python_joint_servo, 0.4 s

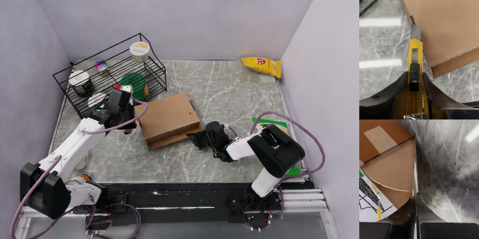R joints 35 96 25 32 2 100, 293 -61 29, 66 43 -62, -59 -21 -78, 2. L joints -24 73 59 -42 -6 -24, 281 186 160, 57 -13 -81, -2 -99 15, 22. Camera -181 21 963, 51 -3 -86, -2 -100 2
right.servo_j([0.603, 1.677, 0.438, 0.563, 0.030, 1.747])
right.gripper.move(0.002)
left.servo_j([-0.427, 1.267, 1.034, -0.739, -0.111, -0.416])
left.gripper.move(0.022)

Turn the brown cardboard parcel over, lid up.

right.servo_j([0.600, 1.657, 0.449, 0.496, 0.029, 1.741])
right.gripper.move(0.000)
left.servo_j([-0.507, 1.087, 0.508, 0.098, -0.490, -0.276])
left.gripper.move(0.000)
